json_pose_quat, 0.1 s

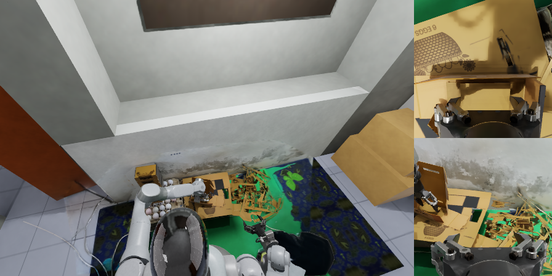R 307 -338 394, 80 20 -57, 27 -96 3, 97. L 536 -18 184, 19 -4 -98, 19 98 0, 85. Camera -56 -60 1543, 68 -1 -74, -3 -100 0
{"right": {"position": [0.307, -0.338, 0.394], "rotation": [0.049, -0.876, -0.128, -0.462], "gripper": 0.097}, "left": {"position": [0.536, -0.018, 0.184], "rotation": [0.096, 0.093, 0.991, -0.009], "gripper": 0.085}}

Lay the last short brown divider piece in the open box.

{"left": {"position": [0.539, -0.017, 0.184], "rotation": [0.098, 0.090, 0.991, -0.008], "gripper": 0.097}}
